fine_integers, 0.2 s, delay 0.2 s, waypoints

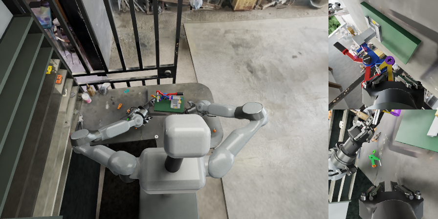R 394 10 68, -10 86 -51, 30 -46 -84, 19. L 583 97 103, 82 -46 -34, 9 68 -72, 14. Camera -184 39 1283, 49 -1 -87, -2 -100 0
39383,952,6828,-20689,-3759,-744,1906,58301,9734,10287,-3686,19957,-9143,1365

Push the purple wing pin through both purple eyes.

39379,752,6228,-21215,-3759,-924,2028,58284,9913,10227,-3718,19974,-9102,0
